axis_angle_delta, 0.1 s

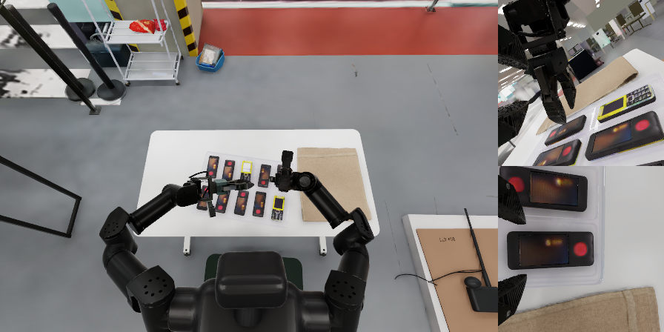R 535 -142 42, 34 -4 -94, -12 -99 0, 63. L 473 10 167, 24 -94 -25, 51 34 -79, 41. Camera 66 -10 1243, 42 3 -91, 3 -100 -2

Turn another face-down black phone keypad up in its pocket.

right position: 0.0 0.0 -1.6; rotation: -0.49 0.74 -0.46 0.3
left position: 0.0 0.0 0.0; gripper: 4.2
